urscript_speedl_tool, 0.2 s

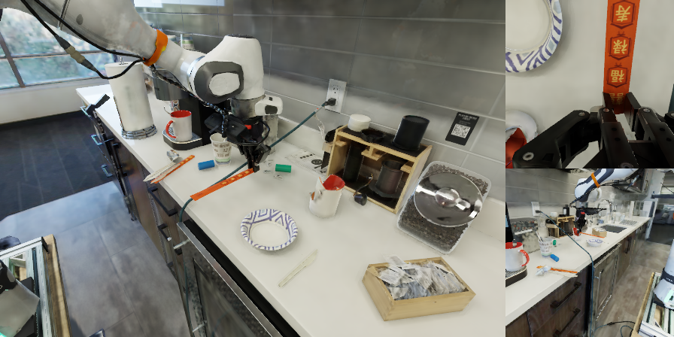R 10 384 629, 10 99 5, -65 3 76, 18. Camera 519, 1 53 85, 100 -2 0

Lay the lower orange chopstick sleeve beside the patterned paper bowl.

speedl(in_tool([-0.078, -0.074, 0.183, 0.01, 0.02, 0.04]), a=5)
rq_move(255)
